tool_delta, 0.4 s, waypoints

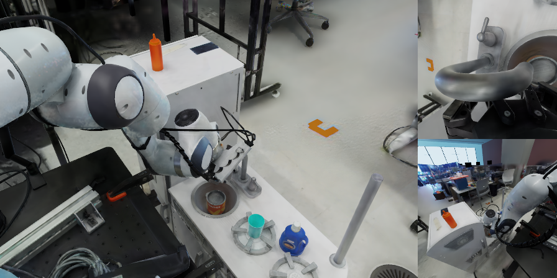R 63 872 776, 35 91 22, -64 40 -66, 45. Camera 924, 0 67 74, 100 0 0

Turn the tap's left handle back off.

R486500499500495504501
